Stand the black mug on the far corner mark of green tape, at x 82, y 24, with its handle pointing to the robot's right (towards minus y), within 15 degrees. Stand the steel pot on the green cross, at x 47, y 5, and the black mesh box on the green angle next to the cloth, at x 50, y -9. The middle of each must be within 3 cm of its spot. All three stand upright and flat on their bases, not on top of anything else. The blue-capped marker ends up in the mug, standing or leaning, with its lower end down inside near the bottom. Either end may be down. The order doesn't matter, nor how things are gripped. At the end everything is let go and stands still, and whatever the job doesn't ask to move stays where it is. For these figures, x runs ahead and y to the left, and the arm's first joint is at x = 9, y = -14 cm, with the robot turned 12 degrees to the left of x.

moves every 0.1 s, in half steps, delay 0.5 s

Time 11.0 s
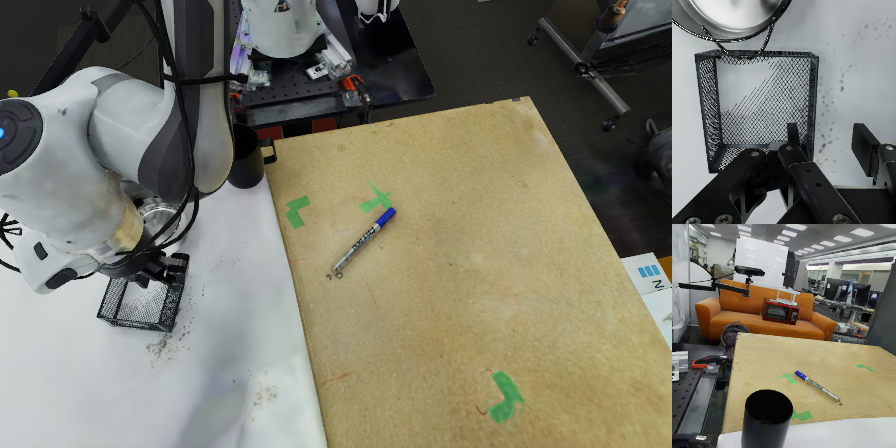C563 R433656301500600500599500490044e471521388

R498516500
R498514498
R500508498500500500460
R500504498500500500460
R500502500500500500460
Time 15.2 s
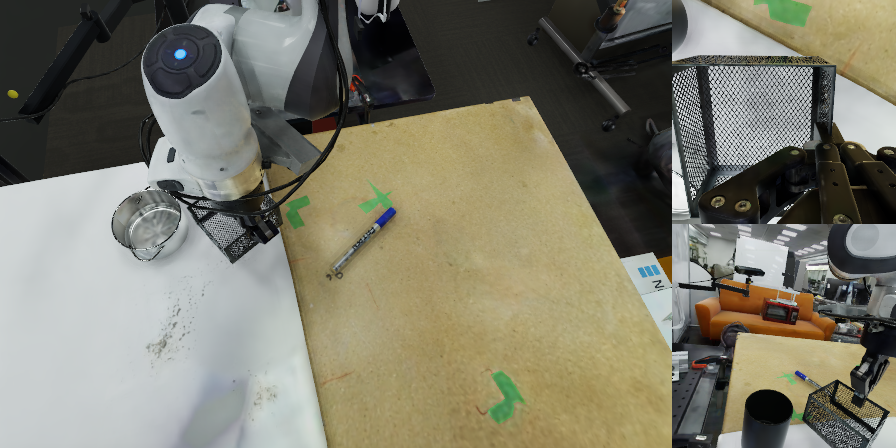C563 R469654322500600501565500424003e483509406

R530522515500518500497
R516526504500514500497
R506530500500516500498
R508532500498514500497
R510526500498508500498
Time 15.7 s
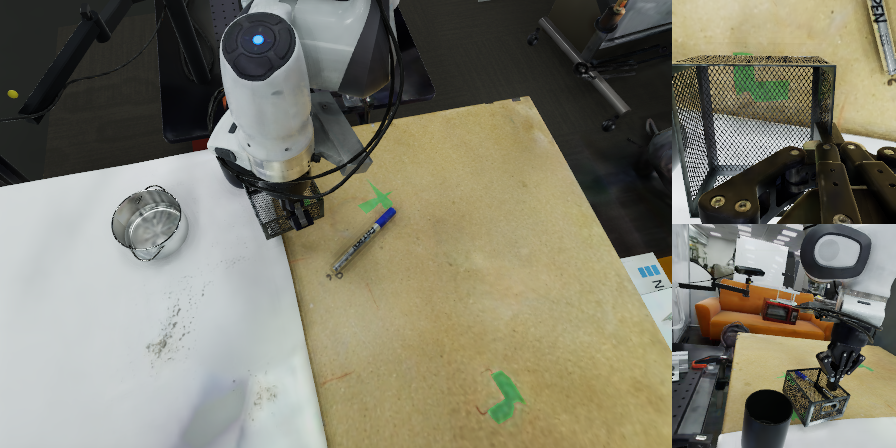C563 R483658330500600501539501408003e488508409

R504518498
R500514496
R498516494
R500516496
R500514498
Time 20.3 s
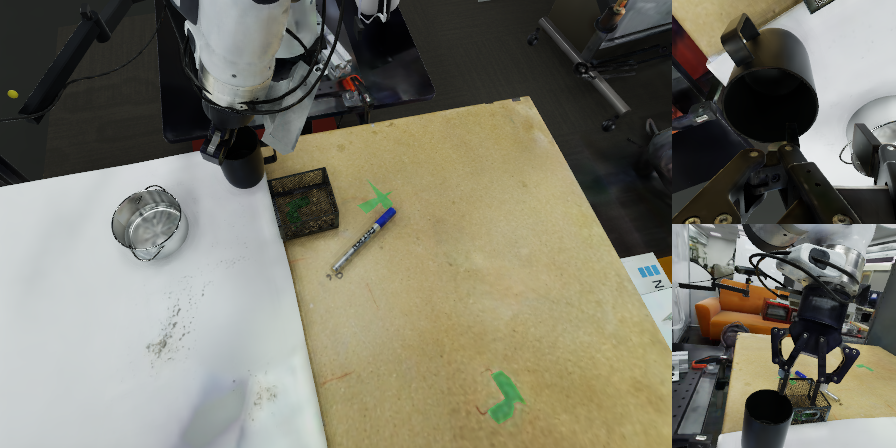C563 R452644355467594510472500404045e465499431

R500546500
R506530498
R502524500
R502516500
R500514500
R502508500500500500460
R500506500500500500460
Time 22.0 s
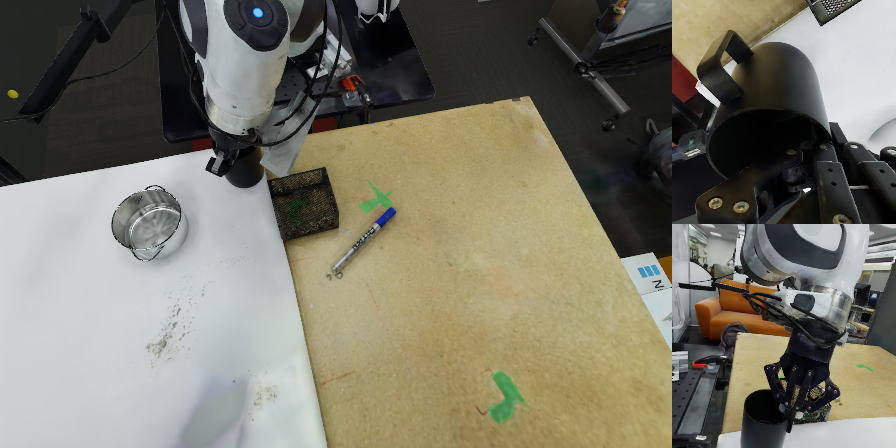C563 R450658357467594511467500405006e478502419

R498462500
R500488498
hold
hold
hold
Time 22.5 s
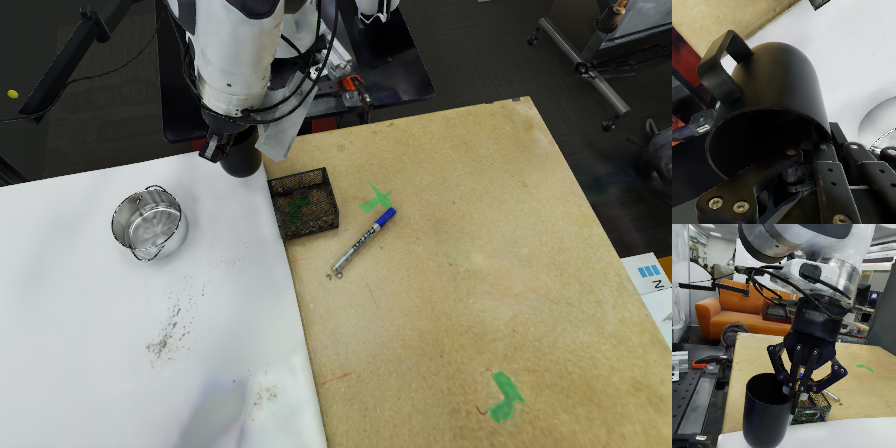C563 R450647357468594511467500406006e467499429

R498496498
hold
hold
hold
hold
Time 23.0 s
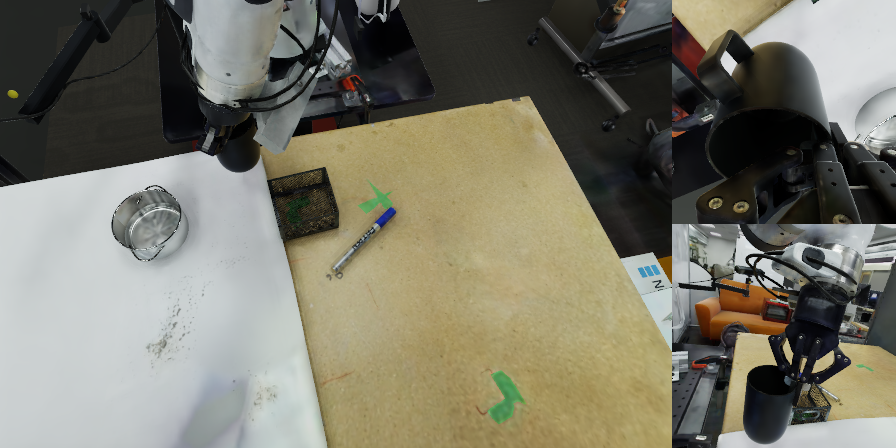C563 R450644357468594511467500405006e462499433

R508474494500486500494
R514448490500472500494
R530440479500466500494
R539456473500466500494
R555480461500466502494
R559488459500466502494
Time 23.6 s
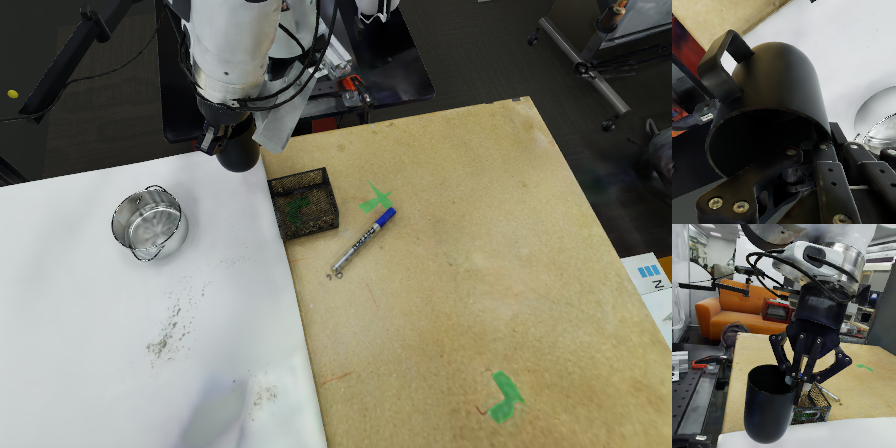C563 R450644357467594511469500405006e461499434

R555496457500466500494
R555502459500466500494
R559506457500464500494
R561506457500464500494
R535504473500480498494
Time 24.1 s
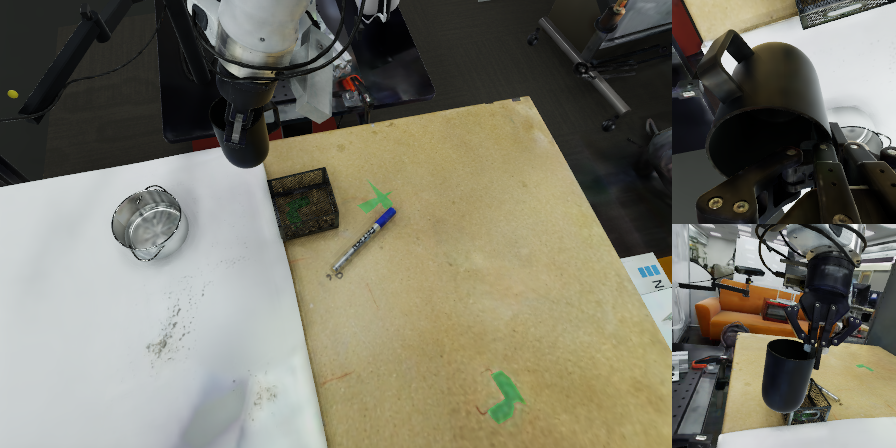C563 R461633349465594500500500400006e455499440

R533504473500480500494
R545502465500470500494
R545504467500478500494
R543506471500478500494
R547504465500468498494
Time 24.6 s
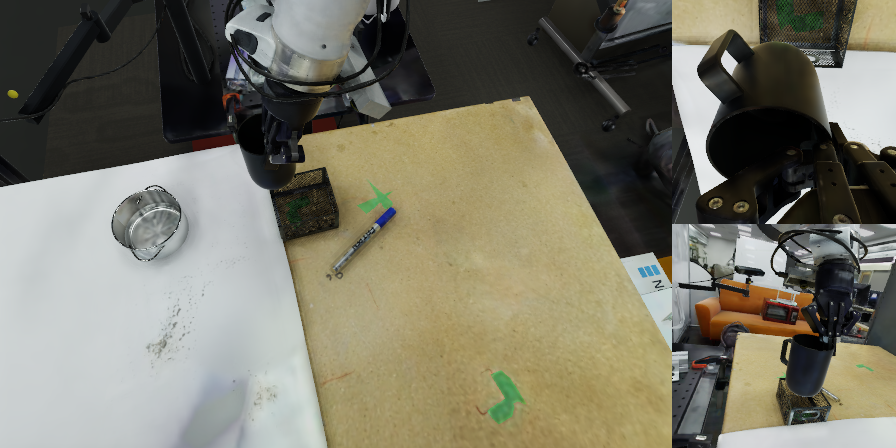C563 R475633339467594489531500405006e464499434

R541502471498476498494
R539506471502478500494
R549504463500470500494
R543504467500478498494
R541508471500478500494
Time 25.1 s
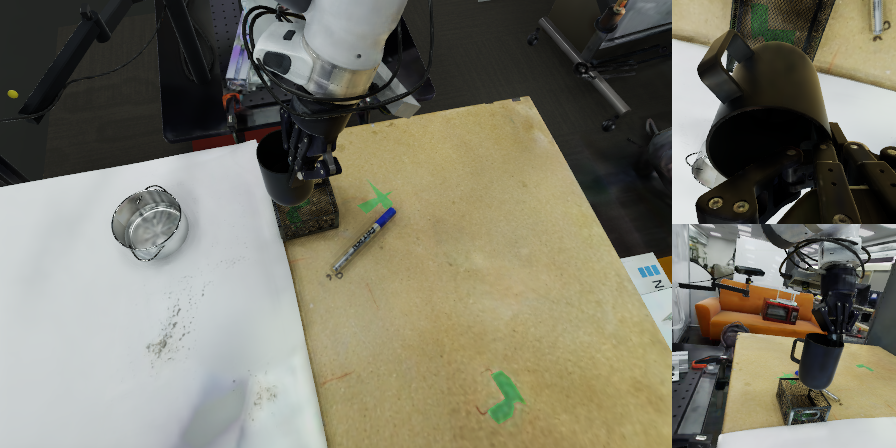C563 R486633332470594482552500415006e472499429

R549504465500468500494
R541500467498476498494
R539506469500478500494
R547504463500468500494
R541502467500476498494
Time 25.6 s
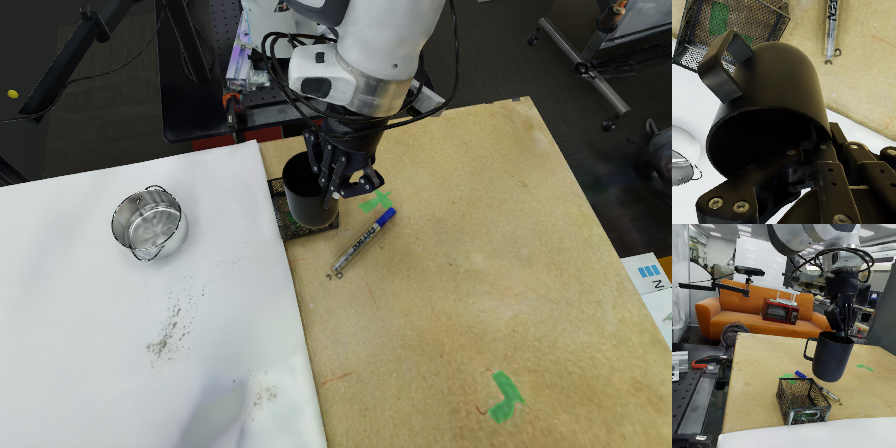C563 R497634324475594476571501429006e481501425

R541508469500478500494
R547504465500470500494
R541502467498478498494
R541506469500478500494
R547504465500468500494
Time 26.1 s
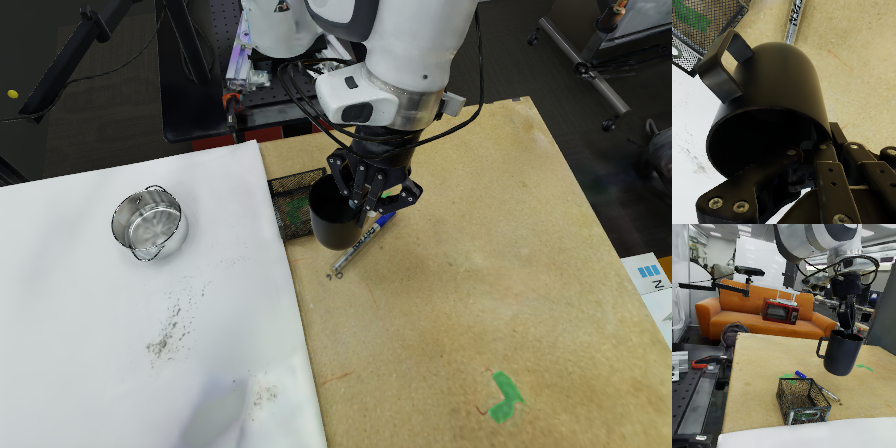C563 R509634316483594470586500450006e488503421

R541502467500476498494
R539506467500478498494
R547506465500468500494
R543502467498476498494
R541506465500478498494
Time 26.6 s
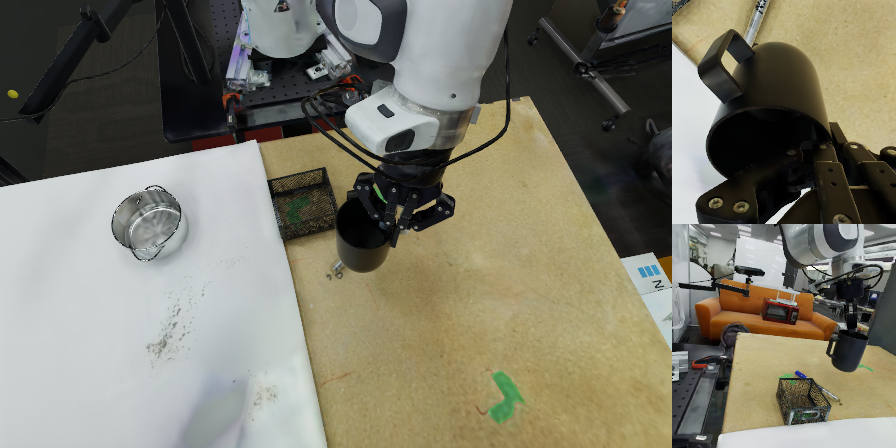C563 R520635308489594467596501472006e495506417

R547504465500470500494
R541500467500478498494
R541506467500478500494
R549506467500468500494
R541502467500476498494
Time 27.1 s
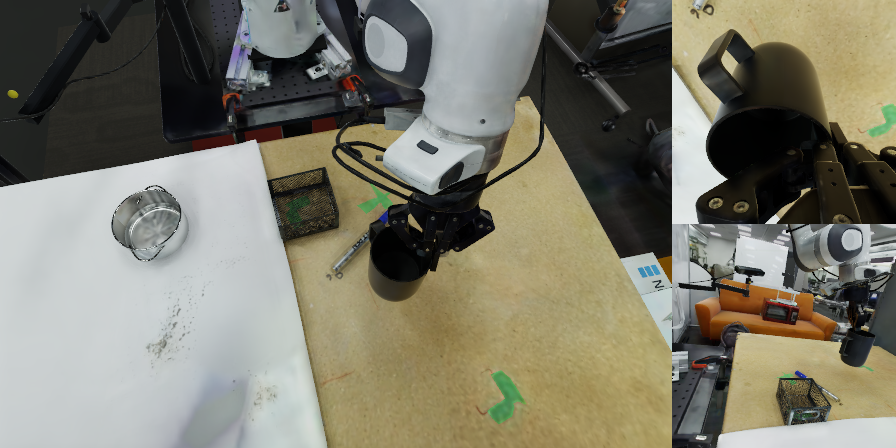C563 R531636300498594466600501495006e498510411

R537506467500478498494
R547506467500470500494
R545502469500476498494
R541506465500476498494
R545504463500470500494
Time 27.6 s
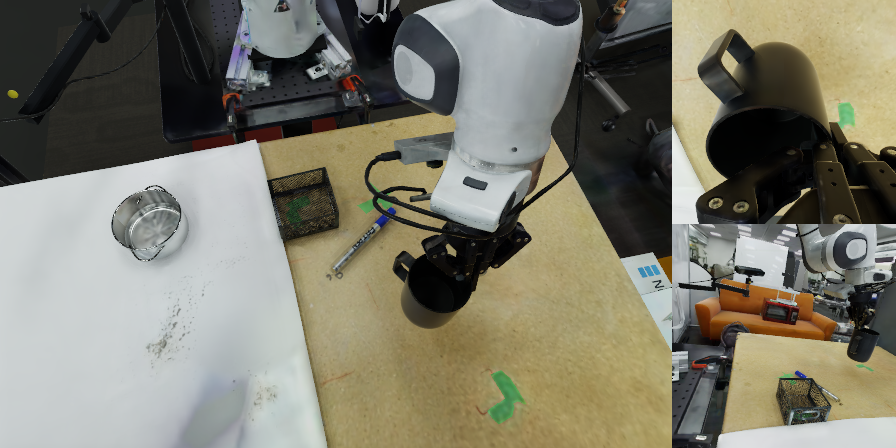C563 R543636292506594467598501520006e500515404

R541504469500478498494
R541510469502478500494
R545514467500470500494
R559520457500466498494
R555530455500466498494
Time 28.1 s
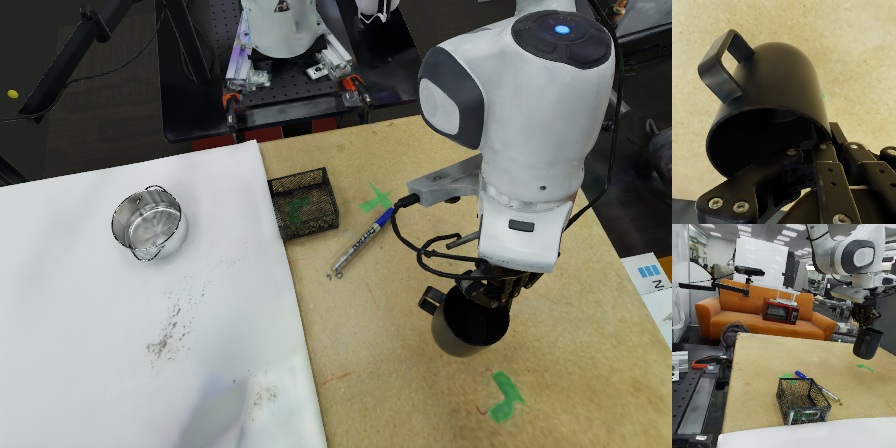C563 R554637285514594469590501543006e500521396

R545546465500466498494
R537548473500468498494
R520534482500480498494
R510530490500486500494
R506526496500486500494
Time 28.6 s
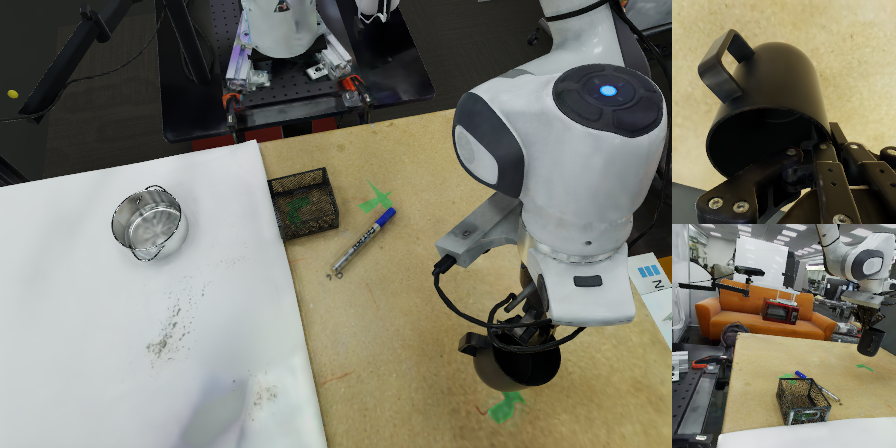C563 R566641276522594474575501566006e501531387

R504534496500486500494
R500530492500490500494
R502520494
R504514498
R500516500
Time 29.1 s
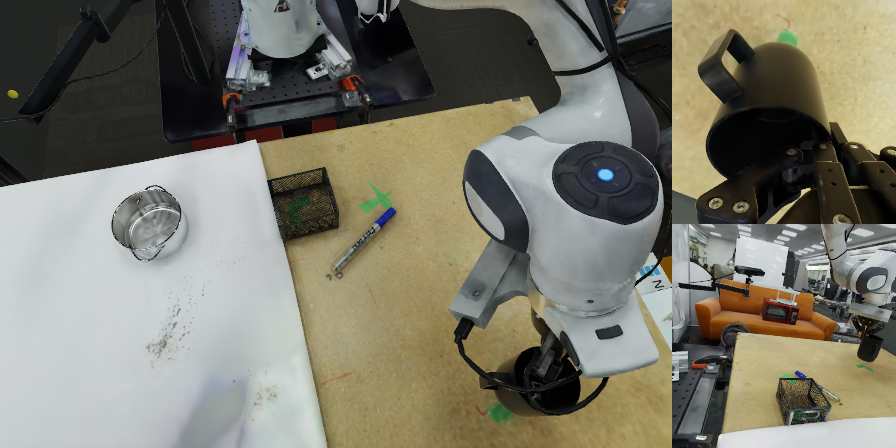C563 R573650272527594480559500581006e501543379

R498518498
R500516496
R500516496
R500510496498500500538
R500508496498500500538
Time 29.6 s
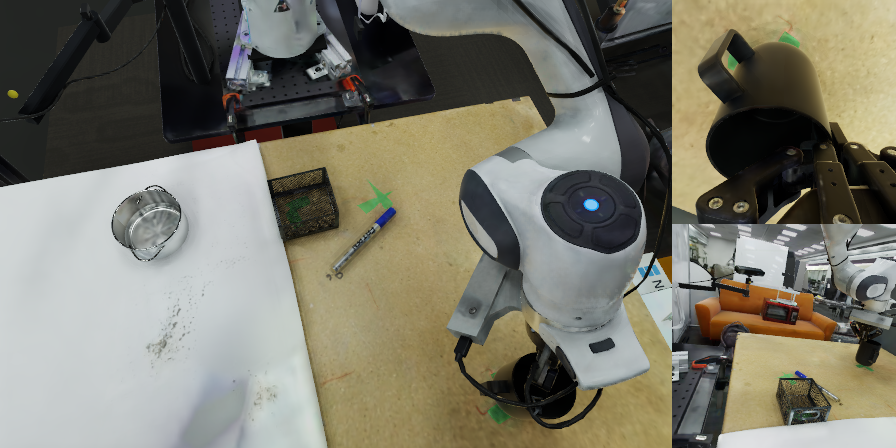C563 R573656272529594483554499584006e501548377

R500504498498500500537
R498508502500500500527
R498508502500500500517
R498506500500500500508
R498504500
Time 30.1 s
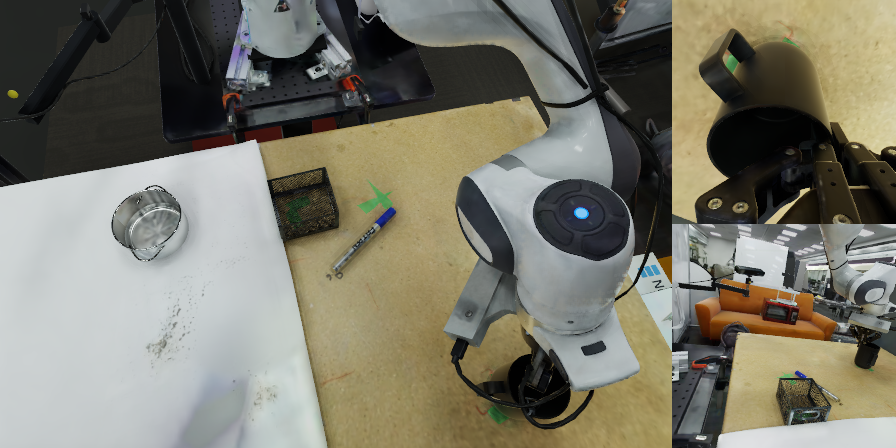C563 R573658272529594482553500585012e501549376

hold
hold
hold
hold
R500482500
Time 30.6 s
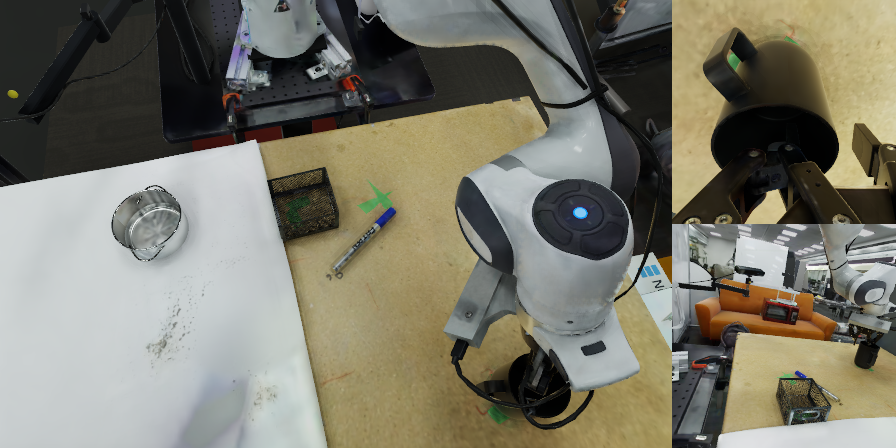C563 R573659271529594482553500585045e501549376

R500462500
R494434508502492504500
R488422518506484508500
R471446533506476510500
R459476545506472510500
R451506553506472512500
R453508553506472512500
R455508553506472512500
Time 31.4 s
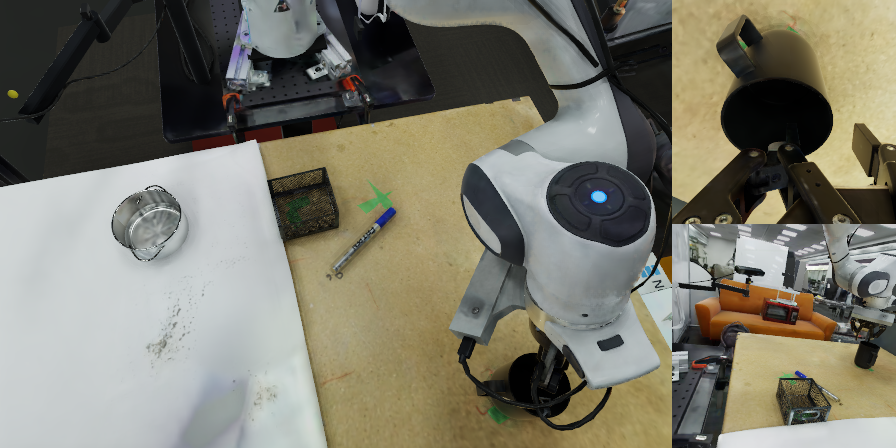C563 R573650272528595483550501587044e500545378

R455512553504470512500
R451516551502470514500
R455514553502472514500
R455514553502472514500
R453514551500472512500
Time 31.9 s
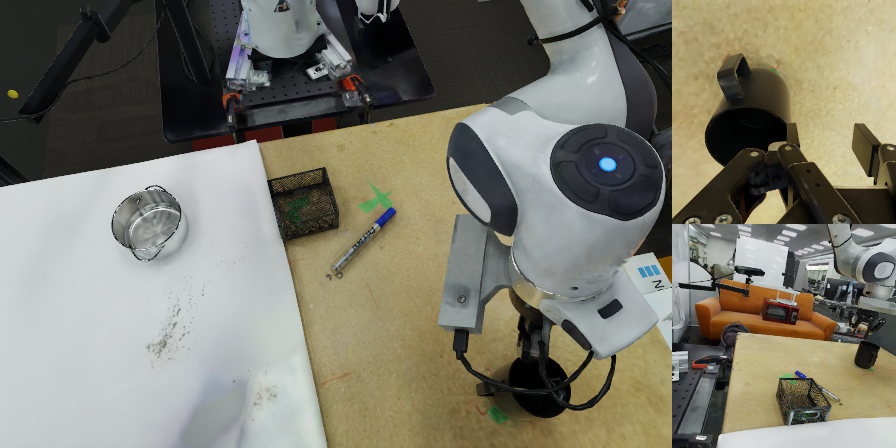C563 R563646283521598494526500597044e494535382

R451516549500472512500
R453516549498472512500
R455516549498472514500
R455514549496472514500
R451514549496472512500
